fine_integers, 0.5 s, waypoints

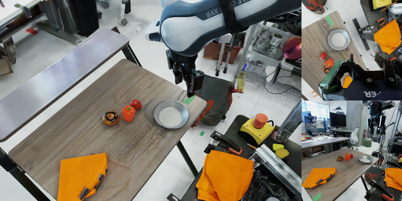R 477 -76 269, -14 -2 -99, -91 40 12, 62. Camera 233 384 830, 40 -50 -77, -78 -63 0
47748,-7573,26915,16468,-25262,-878,6205

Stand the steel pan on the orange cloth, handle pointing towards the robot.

55753,-20795,12064,23801,-20394,13,6169
